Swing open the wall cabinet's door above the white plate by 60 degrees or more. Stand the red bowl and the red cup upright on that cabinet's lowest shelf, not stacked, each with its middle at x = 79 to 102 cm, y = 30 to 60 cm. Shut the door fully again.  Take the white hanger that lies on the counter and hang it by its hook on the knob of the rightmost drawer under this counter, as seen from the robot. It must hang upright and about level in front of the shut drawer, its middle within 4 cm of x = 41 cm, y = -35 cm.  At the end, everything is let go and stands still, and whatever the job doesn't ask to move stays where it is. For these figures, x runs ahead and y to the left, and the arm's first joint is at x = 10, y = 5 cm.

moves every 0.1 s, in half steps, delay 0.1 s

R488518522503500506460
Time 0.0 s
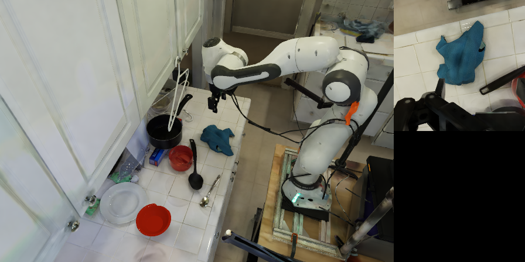C548 R533732495515599504451511413083e622638431

R475536543505498511460
R466552563507498519460
R476546553505498514460
R478550558505498514467
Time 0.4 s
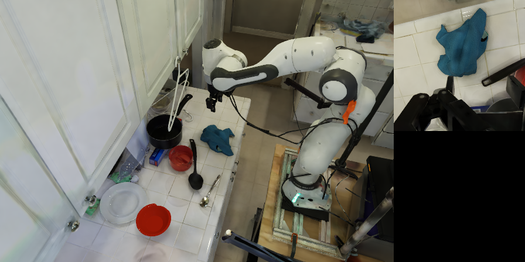C548 R529736500509599507451511414059e620638433

R473550562507498519475
R466554569508496520484
R476542553504496516492
R475544555504496516500
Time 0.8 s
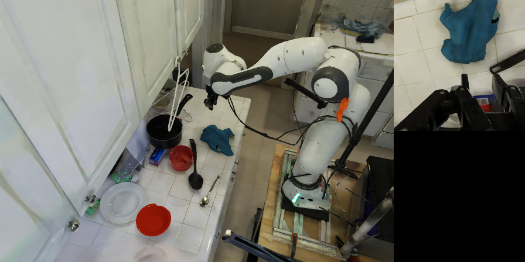C548 R525743509501599511450510414030e616638436

R468546559505498520500
R465552567507498521500
R476544553504498516500
R474548556507498516500
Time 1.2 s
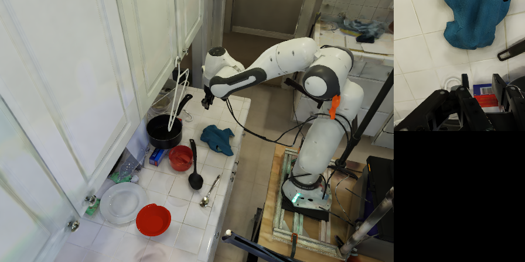C548 R520751518492599515450509414030e610640440

R469548560507496519500
R463554569510496521500
R476542553507498516500
R475546555511500514500
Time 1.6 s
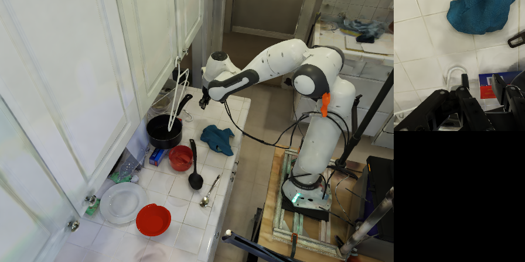C548 R515757525484597518450508414030e605642443

R468548559514500517500
R465550562515500519500
R462560564519504520500
R461566566522506520500
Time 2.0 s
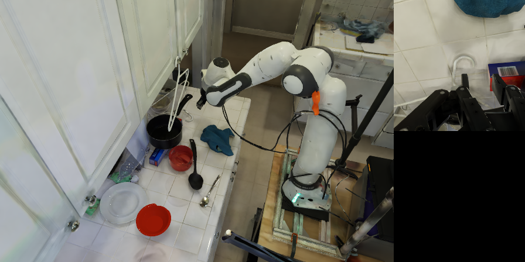C548 R510765534474593526448510415030e597646448

R462560556522506517500
R459562553525508517500
R458556552527510519500
R458550546525512517500
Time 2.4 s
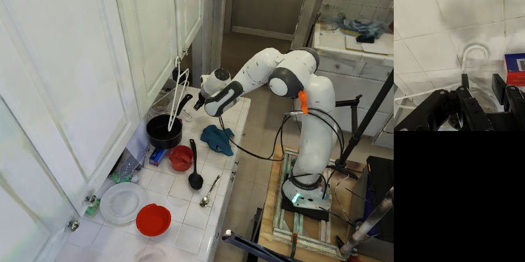C548 R506773540468587537445514418030e589651453

R461546543524512516500
R464536540521510513500
R467528538518508513500
R471520536515508510500
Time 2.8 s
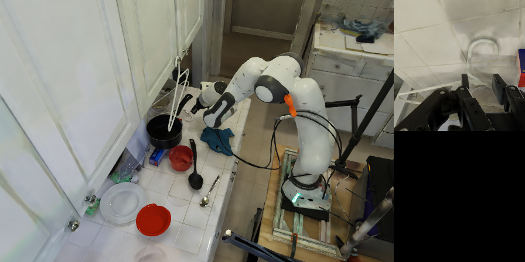C548 R501781544463579548440519423030e578659455

R478514532511508509500
R481510529510506507500
R483508525510506507500
R485508525511506506500
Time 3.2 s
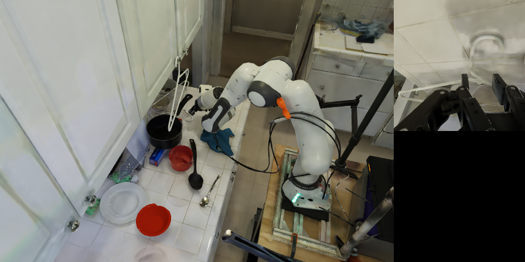C548 R499783547462576552437520425030e573663456

R485508522510506504500
R486508520508504506500
R486506517507504504500
R491502517506504503500
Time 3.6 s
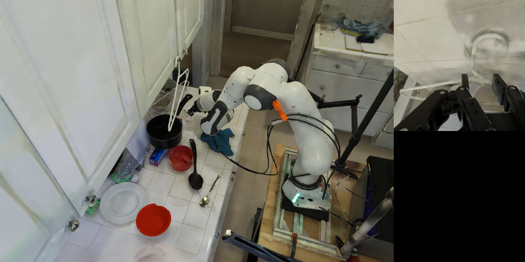C548 R498785548461574555436522426030e570666455

R493498515506504503500
R493496513
R494496511
R494496511
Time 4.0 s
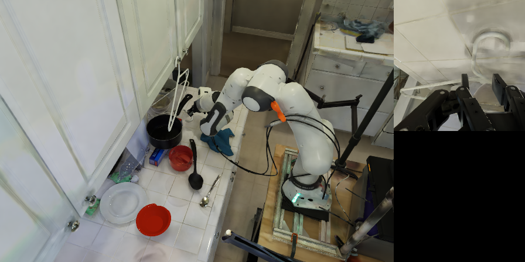C548 R497785549461573557435522427030e569667455

R496498510
R497498506
hold
hold
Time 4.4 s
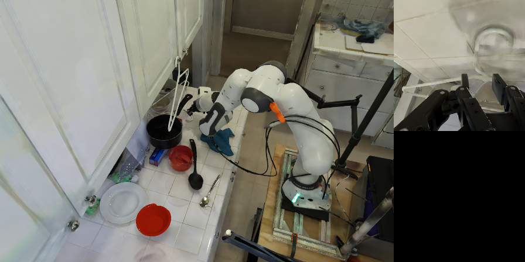C548 R496785550461571558434523428030e568668455

hold
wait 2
R491524514500498503500
R483544525
R475560535503498506500
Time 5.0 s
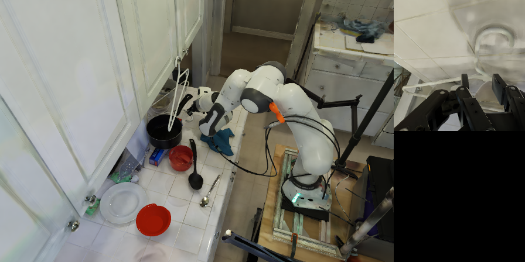C548 R496785551461571558434523428030e567669456

R474562536503496506500
R473556535501496504500
R473546529
R474532525
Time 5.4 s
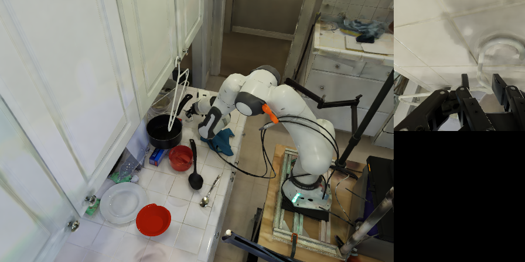C548 R494795556460570560434523429030e563677460

R476524521
R480518514
R484518512
R486518511
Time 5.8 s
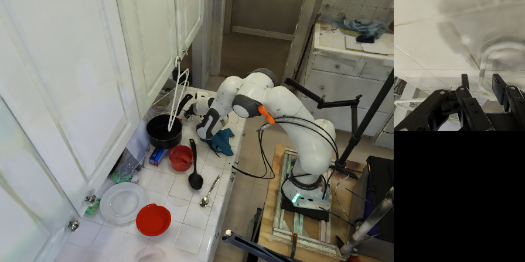C548 R492797558460569560434523429030e561682462

R486518511
R487516510
R489514508
R491512506
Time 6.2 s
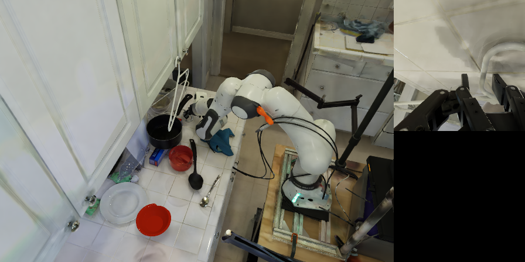C548 R491799560460569560434523429030e561684463

R494508503
R494506500
R494506500
R496506499
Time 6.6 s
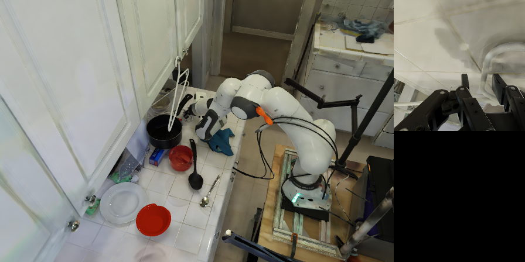C548 R490799560459569560434523429030e561685464

R499504501
hold
hold
hold
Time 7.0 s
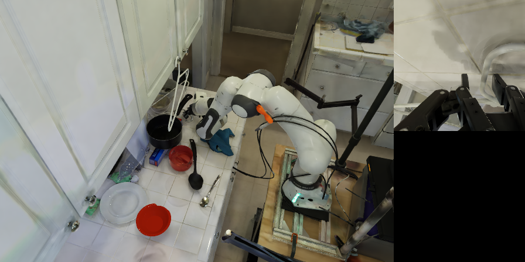C548 R490800561458569559435522428030e562685465

R499500496
R499500496
hold
hold
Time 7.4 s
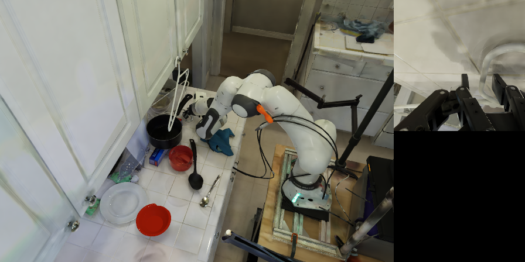C548 R489800560458570558435522427030e562685466

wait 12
R504500499
R504500499
R504500499
hold
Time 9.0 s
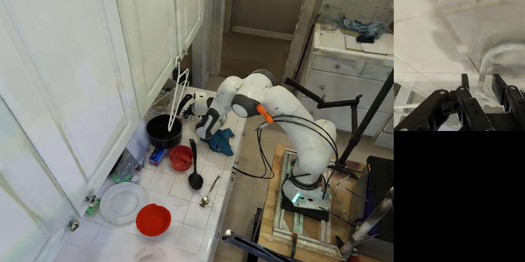C548 R489800560458570558435522427030e562685465

hold
hold
hold
hold
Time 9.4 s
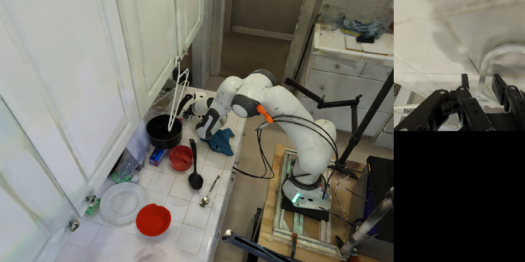C548 R490800560459570558435522427030e562684465

hold
hold
R499500501501500501470
R499500501501500501470
R499500501501500501473
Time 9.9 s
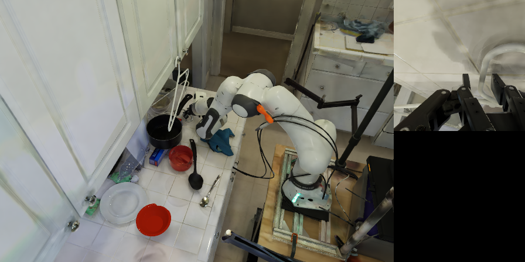C548 R490800560459570558435522427023e562684465

R499502501501500501481
R499502501501500501490
R497502503503500500493
R511484500501500501493
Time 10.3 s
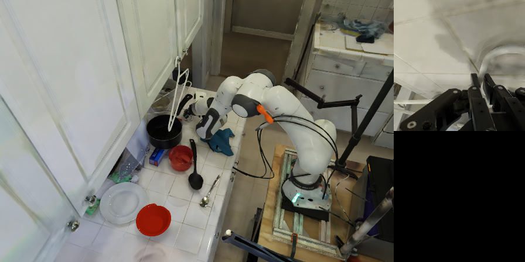C548 R490800560459570558435522427007e562684465

R526464498501500501493
R545452495499510501493
R560444493496520501493
R569444491491532503493
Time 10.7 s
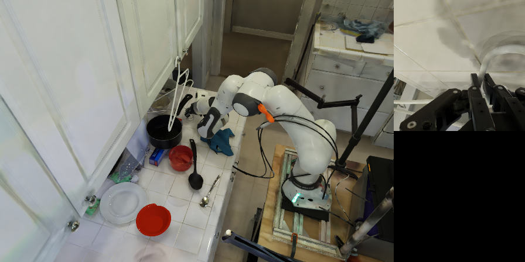C548 R494796561460569561432522430007e562681463

R572452483489542503493
R573460477484548504493
R571464476484550504493
R565468479484548504493
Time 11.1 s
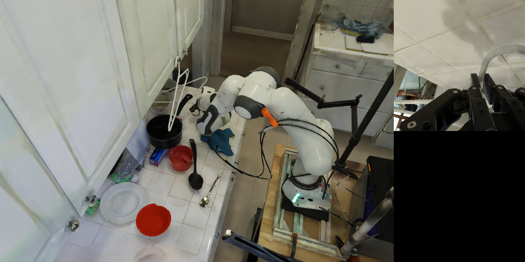C548 R506789560474571566416517448007e561675452

R560470484486544505493
R550476488487536504493
R541482494490530504493
R533488496491524503493
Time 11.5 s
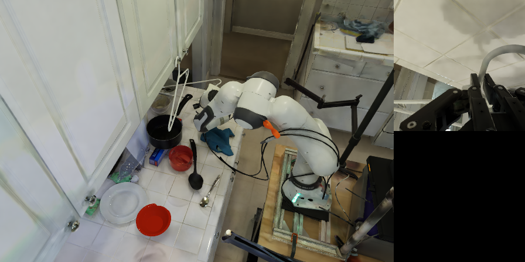C548 R514784558486574565407512466007e559672440

R527492499493520501493
R520496500496516501493
R510500502497512500493
R507500502499510499493
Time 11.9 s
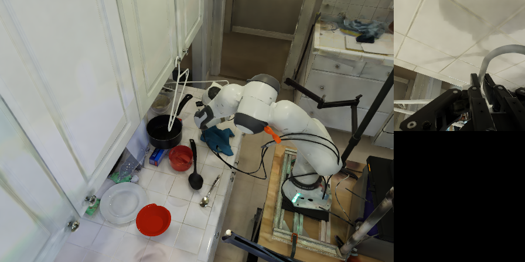C548 R518782558491576564404510474007e559672435

R507500502499510499493
R506498503499510499493
R503500503499508499493
R500500503
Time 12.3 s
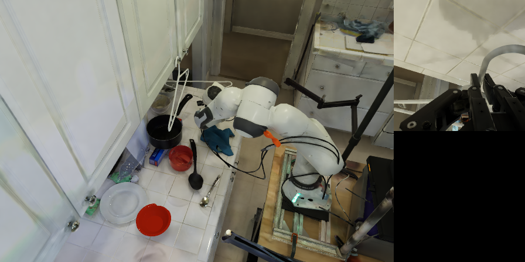C548 R521781558494576564403510480007e558673432

R497502503
R496502504
R494502503
R491502503
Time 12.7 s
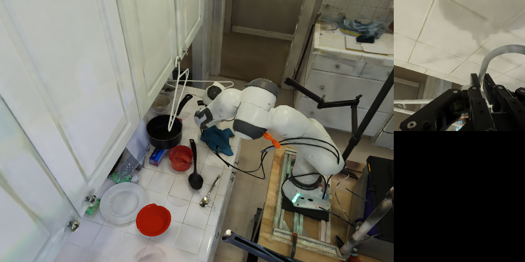C548 R522781558495576564402510482007e557673430

R491502503
R490502504
R491500506
R491500506
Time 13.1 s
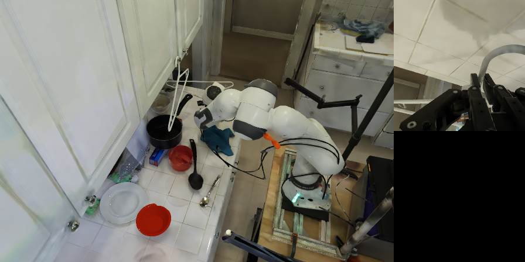C548 R521782557496577564402510481007e557674430

R496500504
hold
hold
hold
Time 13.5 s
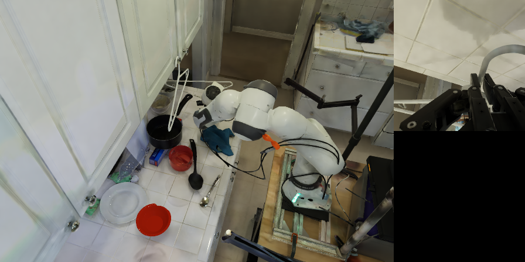C548 R520782558496577564402510481007e556674430

hold
R530504491494512506493
R557508481488524511493
R564510477488526511493
R576510466484530512493
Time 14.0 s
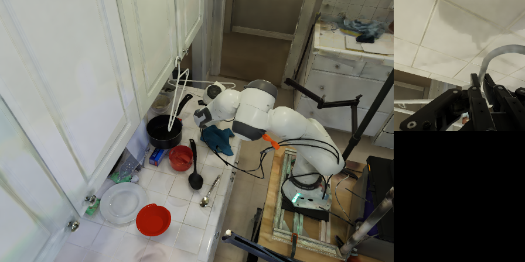C548 R524783558498578563401508487007e557674430

R583510453481534515493
R570508452484528515493
R574506448483530517493
R582510443481534518493
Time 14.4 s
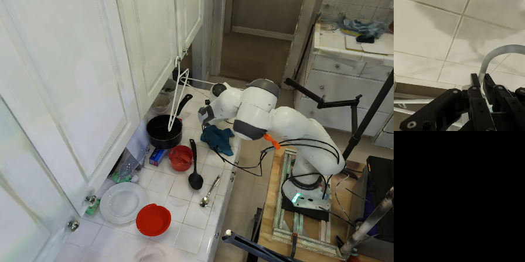C548 R535785556503581558400502503007e558672429

R572506447483530517493
R576508446481532518493
R580510445481534521493
R569510450484528518493
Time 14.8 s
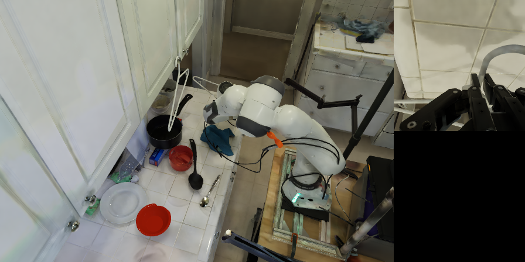C548 R546786552507585552402496519007e561668429

R572512447483530520493
R576516446480534522493
R563514453483528520493
R567516454483530522493
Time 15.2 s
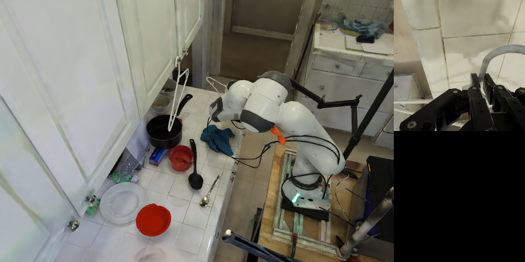C548 R557789547508589545407491535007e565664431

R572520453483534525493
R559518457484528524493
R560522453483530525493
R562524452483532528493
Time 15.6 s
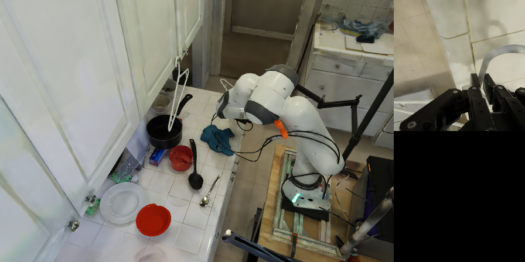C548 R569792543507593537415486552007e570659436

R547518457485526522493
R550524457485528525493
R553528454483530528493
R555542450480534531493
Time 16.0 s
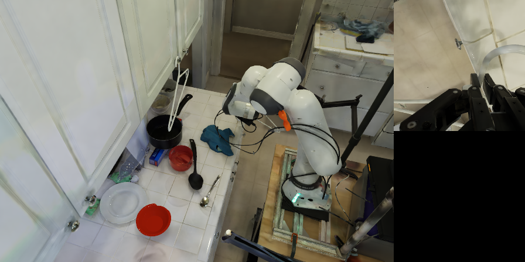C548 R578797538503596529427482566007e576656443

R556546454478536532493
R545554457478534535493
R536558460477534536493
R525562471477532536493
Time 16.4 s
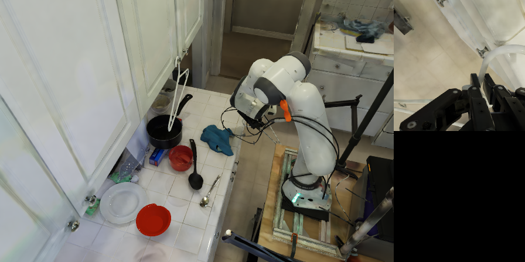C548 R586805532494598519443481580007e581655452

R522568482478530535493
R519578493478528535494
R520586500478526535494
R520594509477524536494
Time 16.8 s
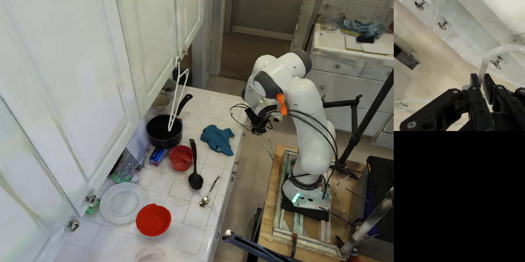C548 R588814529475596510461481590007e583659462

R520598514477522536494
R518600519477520536494
R517604520475520538494
R515600516475520535494
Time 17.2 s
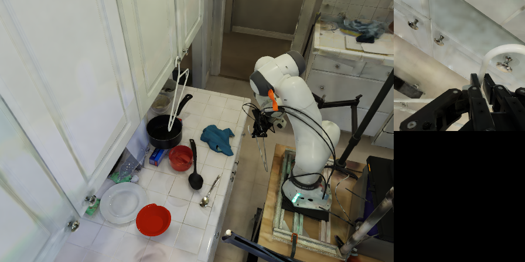C548 R589826532455589503476485596007e584670476

R513594513478518532494
R510582507481516527494
R506568503483514522494
R503556500484512518494
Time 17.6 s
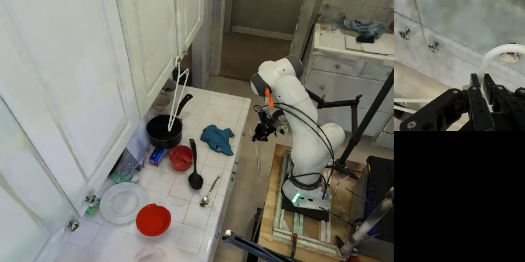C548 R591837535440580500486490599007e588683490

R501546499486510514494
R500538497486510511494
R500530494486508508494
R502528493486508508494
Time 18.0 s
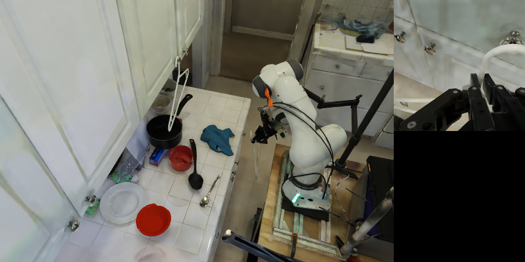C548 R591843537433574499490493599007e592691496

R502526490486510508494
R503528489486510508494
R504524487487508507494
R504522487489508505494
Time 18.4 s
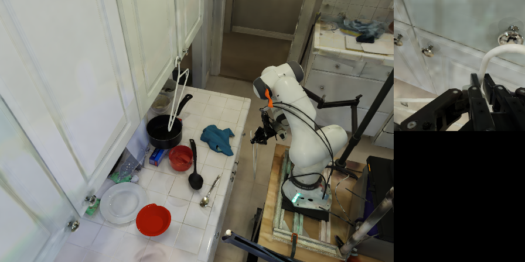C548 R591845537430571498492494600007e594694498

R504516487489506503494
R503512486490506501494
R500508486490506501494
R500508483490506501494
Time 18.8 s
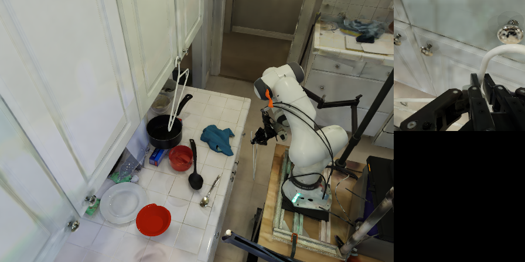C548 R591847538429570498493495600007e595696499

R500508483492506500494
R503506486492504500494
R506504489493502498494
R506502492
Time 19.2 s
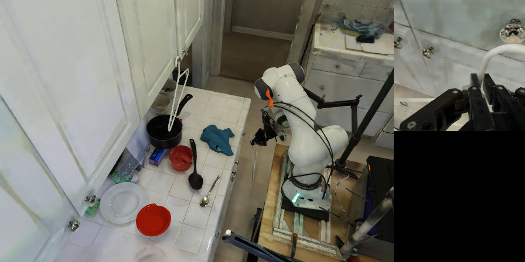C548 R591848537428569498496498600007e596697499

R504500493
R503500494
hold
hold
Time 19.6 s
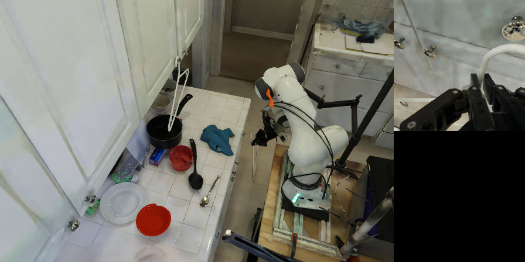C548 R591848536428570497496500600007e596697500

hold
hold
R497496503
R497496503
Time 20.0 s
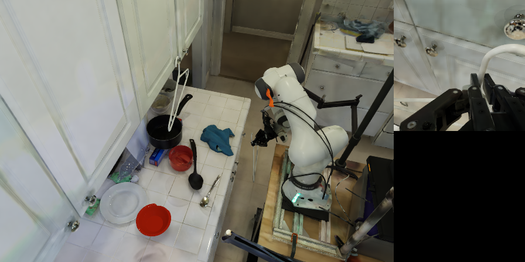C548 R592848536429570497495500600007e596697500

R497496503
R499496501
hold
hold
hold
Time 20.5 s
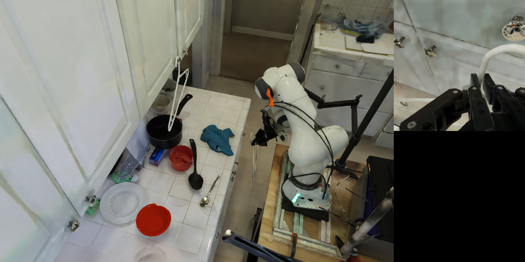C548 R591848536429570497495500600007e596696499

hold
R483500503
R466502508500498500494
R456502512
R450502515
R456504515
R462504515
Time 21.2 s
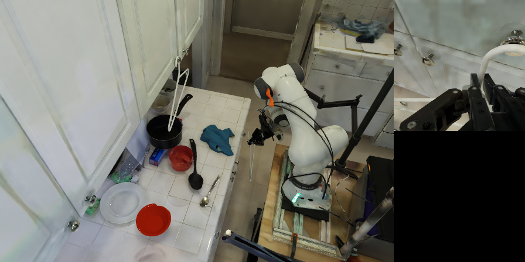C548 R584847537428570495494500600007e595696499

R469506514
R471508514
R479514512
R486520511
